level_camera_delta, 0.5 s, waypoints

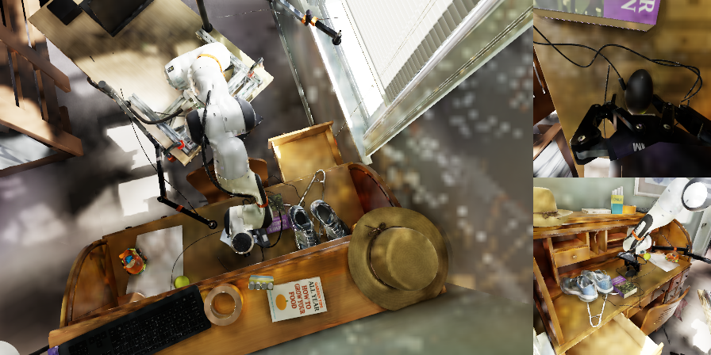R -111 1456 -20, -7 100 1, 34 3 -94, 80. Camera 1642, 0 98 18, 100 0 0

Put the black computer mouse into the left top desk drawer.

R504502494498500498438
